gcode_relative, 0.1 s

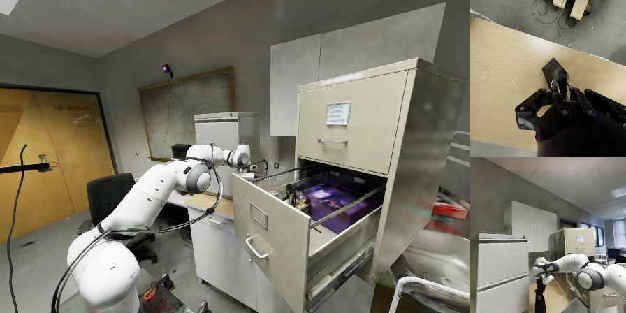R 773 3 131, 0 1 -100, -32 95 0, 27. Camera -84 -493 639, 81 53 -24, 54 -84 -5

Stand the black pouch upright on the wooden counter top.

G91 G1 X0.0 Y0.0 Z0.0 A0.0 B0.0 C0.0 S0.0
